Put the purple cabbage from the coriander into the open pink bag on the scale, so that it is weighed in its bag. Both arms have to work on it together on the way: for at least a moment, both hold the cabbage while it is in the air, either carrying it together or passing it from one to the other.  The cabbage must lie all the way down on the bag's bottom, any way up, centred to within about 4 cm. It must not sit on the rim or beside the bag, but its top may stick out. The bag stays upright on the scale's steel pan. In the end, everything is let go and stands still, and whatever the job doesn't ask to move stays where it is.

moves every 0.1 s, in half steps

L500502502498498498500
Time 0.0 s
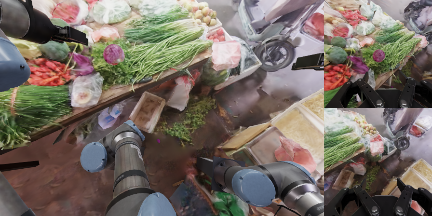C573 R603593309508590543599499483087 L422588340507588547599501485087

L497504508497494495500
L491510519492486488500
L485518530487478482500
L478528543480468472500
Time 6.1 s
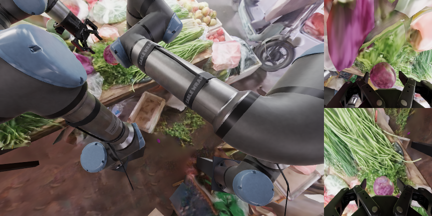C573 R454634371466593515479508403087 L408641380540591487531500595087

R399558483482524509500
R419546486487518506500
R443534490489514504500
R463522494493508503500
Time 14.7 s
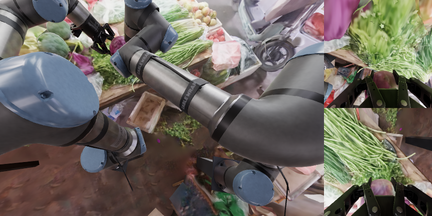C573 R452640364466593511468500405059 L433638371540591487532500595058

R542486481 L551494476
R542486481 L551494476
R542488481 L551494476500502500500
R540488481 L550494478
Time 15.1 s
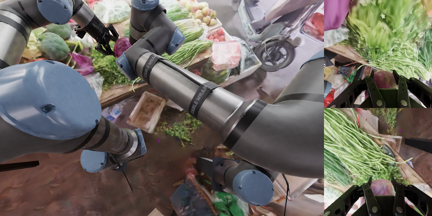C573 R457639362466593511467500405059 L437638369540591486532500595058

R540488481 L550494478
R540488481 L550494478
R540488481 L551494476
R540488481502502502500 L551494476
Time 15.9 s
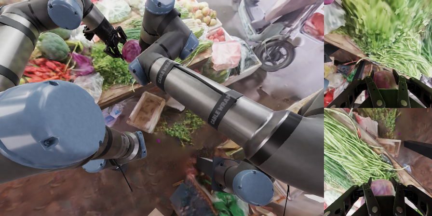C573 R468638356466593512466500406059 L449637364539591486533500594058

R540488481 L551496476
R540488481 L551496476498502498500
R540488481 L551496476
R540488481 L551494476
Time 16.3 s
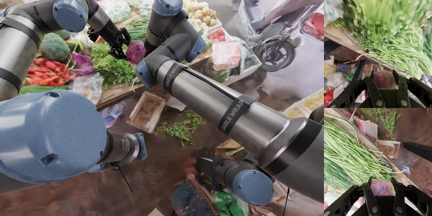C573 R474638354466593512466500406059 L454637361539591486534500594058

R542488481502502502500 L551494476
R542488481 L551494476
R542488481 L551494476500502500500
R540488481 L548496478
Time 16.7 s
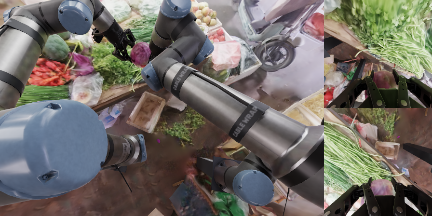C573 R479638351466593512465500406059 L460636359539591486534500594058

R540490481 L549496476
R540490481 L549496476
R540490481 L551496476
R542490481 L551496476500502498500
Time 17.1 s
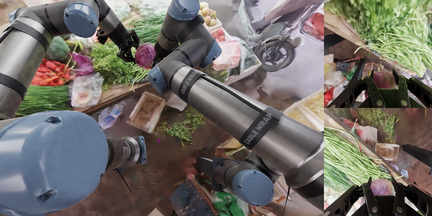C573 R484638349466593512465500406059 L465636357539591486534500594058

R542488481502502502500 L551496476
R542488481 L551496476
R542488481 L551496476
R540490482 L548496478
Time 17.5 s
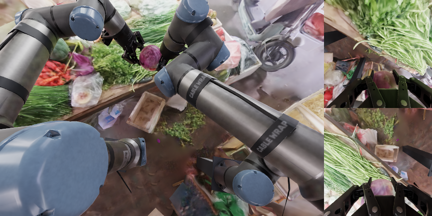C573 R489637347466593513465500406059 L470636354539591486535500594058

R540490482 L548496478498502498500
R540490481 L549496476
R540490481 L551496476
R542490481 L551496476
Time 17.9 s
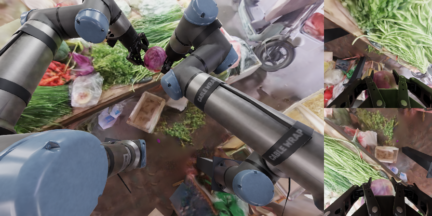C573 R495637344466593513464500407059 L475636352539591485536500593058

R542492481502502502500 L551496476
R542492481 L551496476500502500500
R542492481 L551496476
R540492481 L549496476
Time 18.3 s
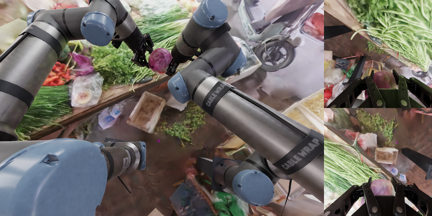C573 R500637342466593513464500407059 L481636349539591485536500593058

R540492481 L549498476
R540492481 L549498476
R542492481 L551498476498502498500
R542492481 L551498476
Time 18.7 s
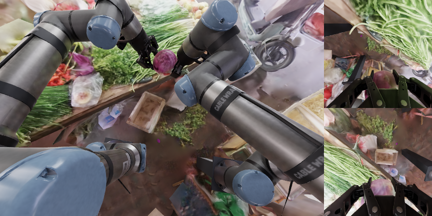C573 R506637339466593513463500407059 L486636347539591485536500593058

R542492481502502502500 L551498476
R542494479 L551498476
R542494479 L551498474
R540494481 L549498476500502498500
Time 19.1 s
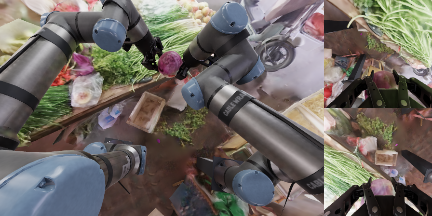C573 R511637337466593514463500407059 L492636345539591485537500593058

R540494481 L549498476
R540494481 L549498476
R542494481 L551498476
R542494481 L551498476
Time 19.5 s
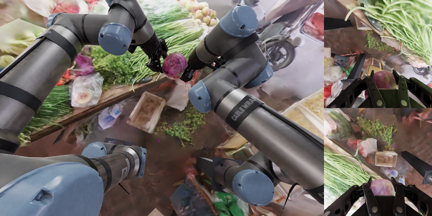C573 R516637334466593514462500407059 L497636342539591485537500593058

R542494481500502502500 L551498476498502500500
R542496479 L551500476
R542496479 L551500474
R540496481 L551500476
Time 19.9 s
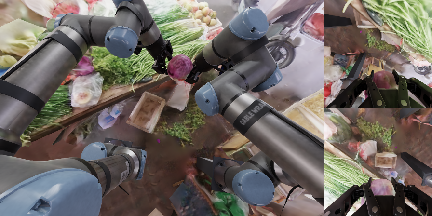C573 R522637332466593514462500408059 L502636340538591484538500593058

R540496481 L551500476500502498500
R542496481 L550500478
R542496481 L551500476
R542496481 L551500476
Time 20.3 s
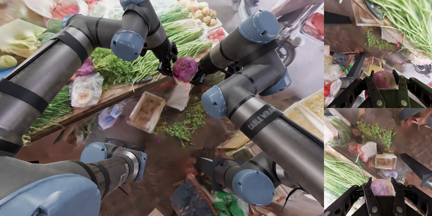C573 R527637329466593514461500408059 L508636338538591485538500592058

R542496481 L551500476498502498500
R542496481502502502500 L551502476
R542498481 L551502476
R540496481 L549500476
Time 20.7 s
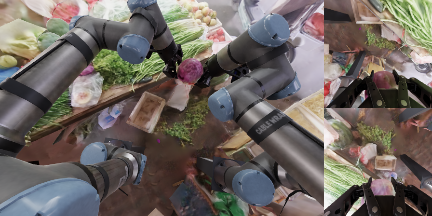C573 R532637327466593514461500408059 L513637335539591484538500592058

R540496481 L548500478498504500500
R540498481 L551500476
R542498481 L551502476
R542498481 L551502476
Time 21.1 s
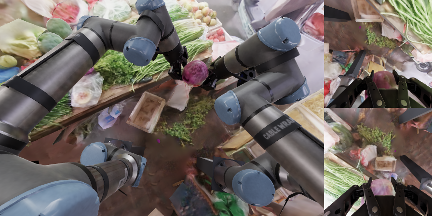C573 R538638324466593514460500408059 L519637333538591483539500592058

R542498481 L551502476
R542498481502502502500 L551502476
R542498481 L551502476
R540498482 L548502478
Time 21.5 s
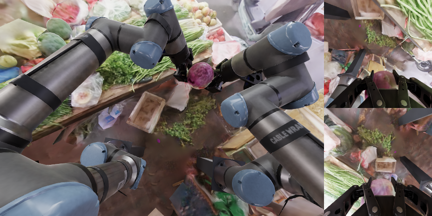C573 R543638322466593514460500408059 L524638331538591483540500592058

R540498482 L548502478
R540500482 L548502478500502498500
R540500481 L550502478
R542500481 L551502476
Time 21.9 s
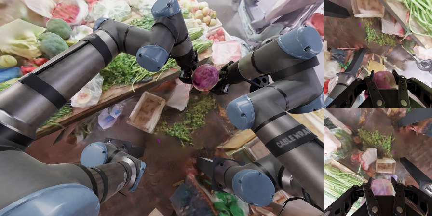C573 R548639320466593515460500409059 L528638329538591483540500592058

R542500481 L551502476
R542500481500502502500 L551502476
R542500481 L551502476
R540500481 L548502478500504498500
